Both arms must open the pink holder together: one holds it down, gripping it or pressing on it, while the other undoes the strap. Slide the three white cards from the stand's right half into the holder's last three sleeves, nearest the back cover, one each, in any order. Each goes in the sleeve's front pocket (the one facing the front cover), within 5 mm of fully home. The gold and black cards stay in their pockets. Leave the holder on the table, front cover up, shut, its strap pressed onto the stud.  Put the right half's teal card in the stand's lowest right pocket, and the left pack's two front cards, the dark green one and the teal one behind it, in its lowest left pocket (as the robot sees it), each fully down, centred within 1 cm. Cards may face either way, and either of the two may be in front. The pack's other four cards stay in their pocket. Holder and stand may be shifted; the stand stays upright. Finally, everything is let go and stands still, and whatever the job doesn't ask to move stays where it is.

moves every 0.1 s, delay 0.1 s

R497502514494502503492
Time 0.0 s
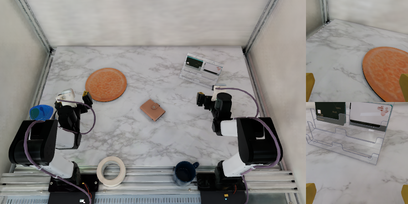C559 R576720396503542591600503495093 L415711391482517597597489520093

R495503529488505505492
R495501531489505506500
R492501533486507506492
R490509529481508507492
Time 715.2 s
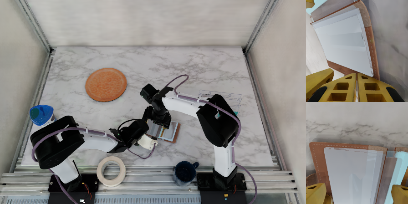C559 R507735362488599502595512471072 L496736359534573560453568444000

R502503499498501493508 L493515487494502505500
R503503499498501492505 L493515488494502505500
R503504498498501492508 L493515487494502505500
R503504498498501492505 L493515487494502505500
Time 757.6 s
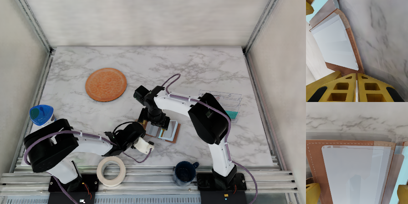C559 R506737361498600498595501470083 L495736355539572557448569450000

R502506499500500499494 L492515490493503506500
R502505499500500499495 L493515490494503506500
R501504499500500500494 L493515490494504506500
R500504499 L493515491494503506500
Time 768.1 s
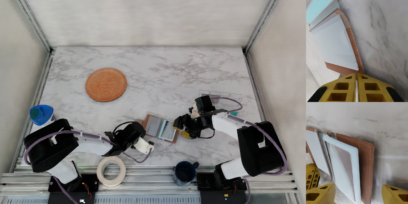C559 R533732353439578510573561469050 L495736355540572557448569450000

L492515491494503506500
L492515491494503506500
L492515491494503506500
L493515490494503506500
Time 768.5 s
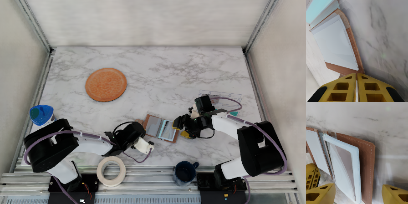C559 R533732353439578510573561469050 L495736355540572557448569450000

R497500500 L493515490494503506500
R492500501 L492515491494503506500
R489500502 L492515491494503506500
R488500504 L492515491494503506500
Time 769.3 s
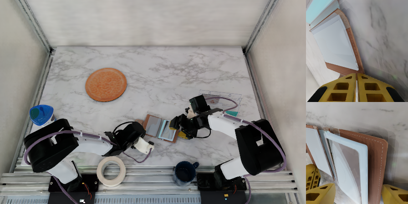C559 R529732353441580508575558468050 L495736355540572557448569450000

R488481508515500506500 L492515491494503506500
R492484508512501506500 L492515491494503506500
R496492506507501504500 L492515491494503506500
R499497503505501503500 L492515490494503506500
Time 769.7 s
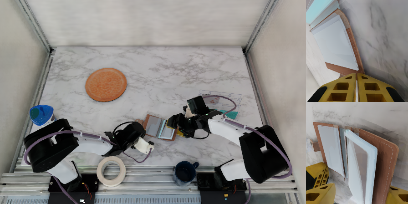C559 R526728354439578516573563473050 L495736355540572557448569450000

R499498502504500502500 L493515490494503506500
R499498502504500502500 L492515491494503506500
R499497502504500502500 L492515491494503506500
R499497502503500501500 L492515491494503506500
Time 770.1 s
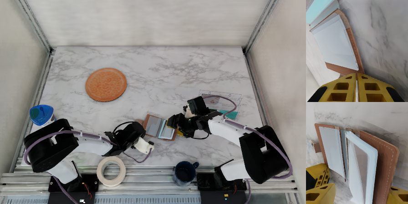C559 R526728354438577517573564474050 L495736355540572557448569450000

R499497502 L492515490494503506500
R499498501 L492515491494503506500
L492515491494503506500
L492515491494503506500
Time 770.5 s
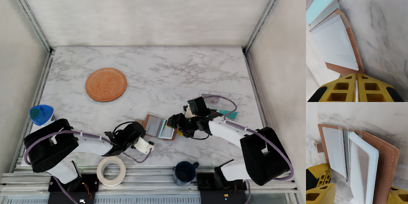C559 R526728354438576519572565475050 L495736355540572557448569450000

R496493502 L493515490494503506500
R492488503500500498500 L492515490494503506500
R486484505499500496500 L492515491494503506500
R483480508498500495500 L492515491494503506500
R482483508497501493500 L492515491494503506500
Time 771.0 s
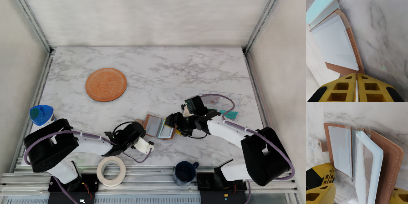C559 R522725355439577519573564478050 L495736355540572557448569450000

R483491507494502491500 L492515490494503506500
R483501505492502488500 L492515490494503506500
R484507506491503487500 L492515491494503506500
R485510506492503488500 L493505494498501503500
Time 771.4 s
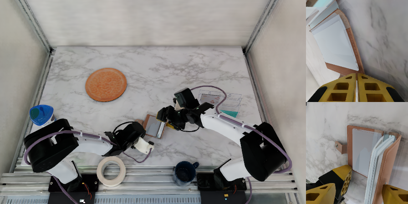C559 R514718359442579519576561479050 L495736355540572557448569450000

R487511507493503488500 L494496497502500501500
R488513507494503489500 L489488495502499501514
R488514507494503490500 L484480493502498501507
R492516507494503491500 L483475502503490499525
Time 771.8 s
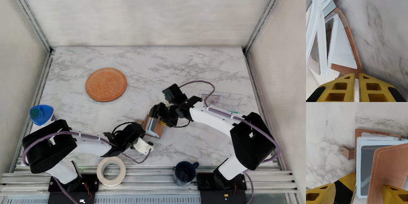C559 R507719362447583517580555477050 L493735354540572557447568450005

R494518506495503493500 L486472514506483496519
R497519505495502494500 L492468526509478492536
R497518504496502495500 L492468530510477493525
R496515505497501496500 L491469530510477493513
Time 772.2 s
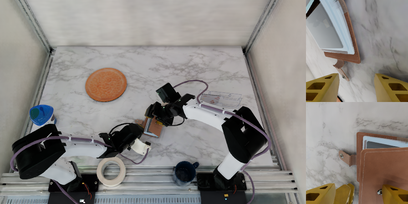C559 R504722363451586515582552475050 L490732353536572559453569445043

R497511505498501497500 L492473525509482495500
R497507505499501497500 L495471525510483495524
R498506505 L498470526510484494524
R499506505 L496472524510485494514
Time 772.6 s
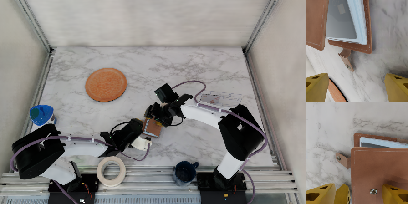C559 R503724363452586514582550474050 L488730356530570565461571441067

R499506504498501498500 L494475522509485495500
R500507504498501498500 L495474523509485496500
R501506502 L496472525510485495500
R502504501 L498472524510487495500
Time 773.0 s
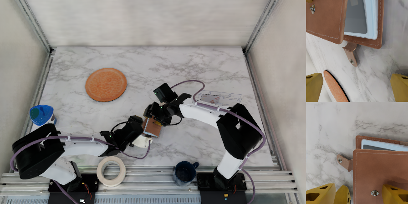C559 R503725364452587514583550474050 L487729358526569567466572439074

R502502501 L500472523510489495500
R502501500 L502472522510490495500
R502501499 L503472521509491495500
R503502499 L503472520509492494500
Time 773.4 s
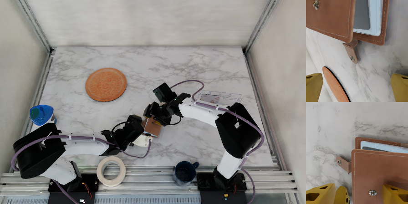C559 R502725365453587514583549473050 L486729359523569568468572438074

R503501499 L503472520510492494500
R502502499 L503475518509493494500
R502501498 L503479514508495495500
L503484510506497495500
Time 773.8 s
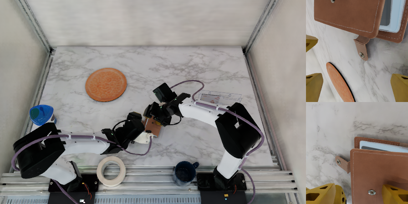C559 R503725364453587514583549473050 L486726362520566572471574440074

L504488506504498496500
L504490504503499496500
L504492502502500497500
L503495501
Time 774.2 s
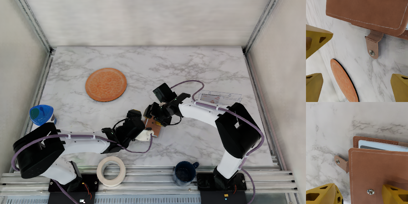C559 R503725364453587514583549473050 L486724364519563575474577442074

L502498500
hold
hold
hold
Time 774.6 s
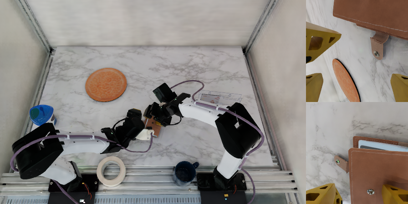C559 R503725364453587514583549473050 L486722364520562576476578442074

R504502503501500503488
R508505506502500506488
R512507509503500509481
R512506509504499512487
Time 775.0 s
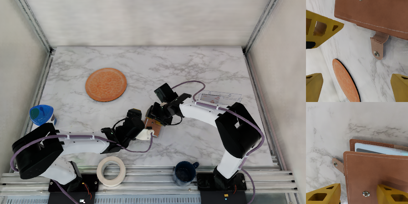C559 R505727365453587514582549471035 L486722364520562576476578442074

R507501509506497514484 L501504500
R503498508507496514490 L502507502
R503500509508496512488 L503510503
R503501510509497511492 L502513504
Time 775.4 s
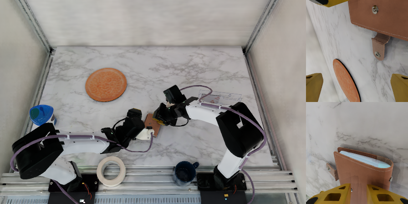C559 R509730366444582514576557470015 L487722364521561576477579443074

R502500508508497508500 L501515502
R501501507508497508493 L501516501498501502500
R502503507507498507493 L501517501498502502500
R502502506506498506500 L500518501498502503500
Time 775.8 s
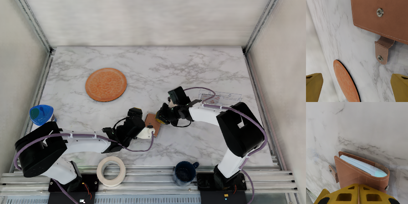C559 R510731368439577517572563472000 L488723366521560577479580444074

R501503505505498504500 L499517499497502503500
R502505503505497503500 L499515497497502503500
R501507502504497502500 L499514496497503504500
R501508500503497502500 L498515496497502504500
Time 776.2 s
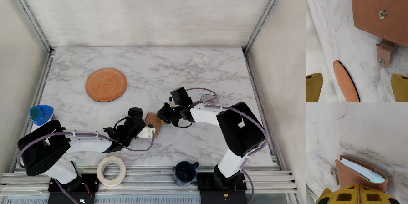C559 R510731369436575519570566473000 L488723367521560577480580444074

R502508500503497501500 L498515496497502504500
R502508499502498501500 L498513496497502504500
R502509498 L498509497498502503500
R502509498 L498506498
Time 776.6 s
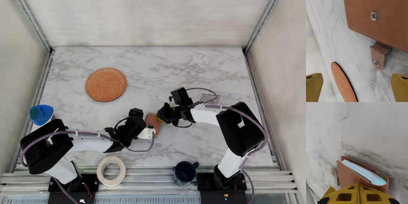C559 R510731370436574520569567475000 L488725366521561576477579443074

R502509498 L497505498
R503509498 L497504498
R503509498 L497503499
R503509497
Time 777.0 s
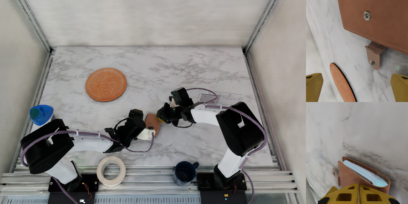C559 R510731370434573521568569476000 L488727366521562575475578442074

R503509497
R503509497
R503509497
R503509497
R503509497 L501501500500502500500
R503509497 L502502501500504500500
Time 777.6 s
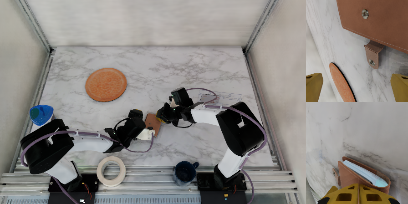C559 R510731370434573521568569476000 L488727366521562575475578442074

R503509497 L502503501500506500494
R503509497 L503503501500507499494
R503509497 L505502501500508499492
R503509497 L507502501500508499500
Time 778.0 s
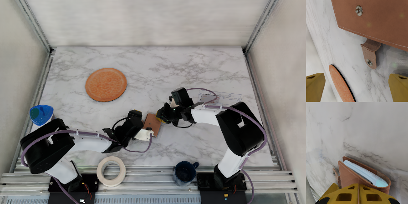C559 R510731370434572521568569476000 L487728366524563574472578443068

R503509497 L507501501501508499495
R503509497 L506502501501508499500
R503509497 L505502502500506499500
R503509497 L505503503500504500500
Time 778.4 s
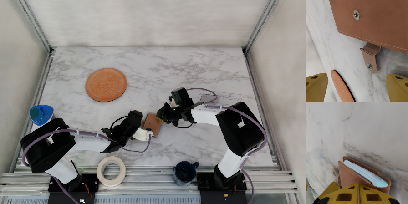C559 R510731370434572521568569477000 L488729367529562573470578446063

R503509497 L505504503
R503509497 L504505503
R503509497 L502505501
R503509497 L501505500
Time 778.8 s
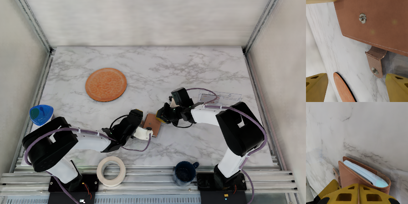C559 R510731370434572521568569477000 L489729368531560573470580448062

R503509497 L501506499497501502500
R503509497 L500506498497501502500
R504509497 L500506498497501502500
R504509497 L500506498497501502500
R503509497 L500505498498501502500
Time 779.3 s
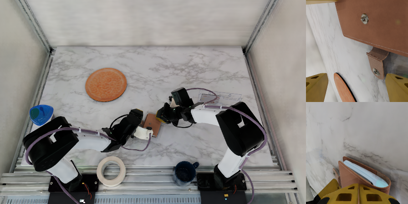C559 R510731370434572521568569477000 L489729369532560573470580448062

R503509497 L500505498498501502500
R504509497 L500506498498501502500
R503509497 L501503497498501502500
R503509497 L501500497498501502500
R504509497 L503498496498501502500
R504509497 L504496495498501502500
R503509497 L506496495
R504509497 L507496495
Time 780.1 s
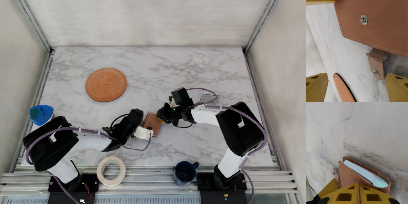C559 R510731370434572521568569477000 L490729369531561573469579447062

R504509497 L507495496
R503509497 L506495496
R503509497 L505496498
R504509497 L504498499
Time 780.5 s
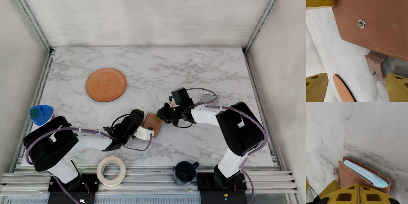C559 R510731370434572521568569477000 L490729368531562572467578446062

R504509497 L505499500
R504509497 L504501500
R504509497 L504501501
R504509497 L504501501
R504509497 L504501502
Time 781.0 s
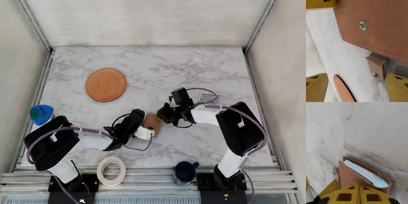C559 R510731370434572521568570477000 L491729369531562572468578447062

R504509497 L504501503
R504509497 L504501503
R504509496 L505501503
R504509496498500498500 L504501503
